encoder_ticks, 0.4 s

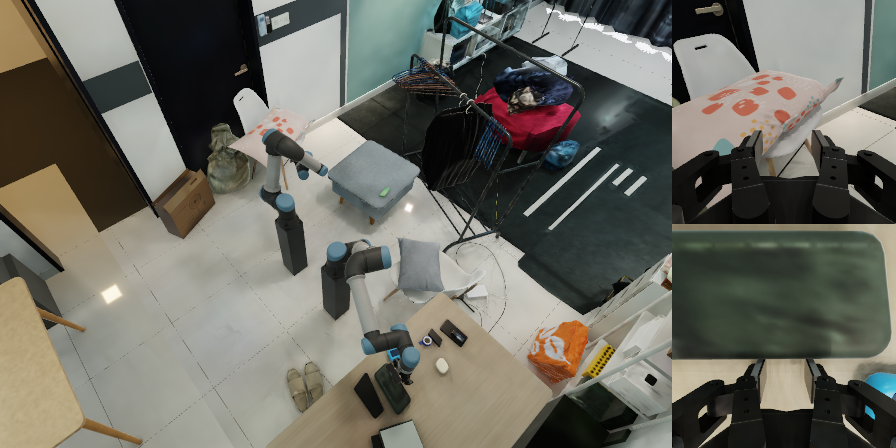R joints -297 -50 59 -99 -92 76, -232 -984 783, -3 2 -100, 22 97 1, 34. L joints -172 -75 130 -32 38 -189, 389 633 700, 46 85 -25, 85 -50 -17, 43. Camera -817 -1176 2728, 39 45 -80, 75 -66 0
-1331,1475,2720,924,1003,2911,34,87,1195,3526,1688,2481,-99,43

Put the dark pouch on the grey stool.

-1326,1465,2685,964,1004,2914,34,87,1195,3526,1688,2481,-99,43
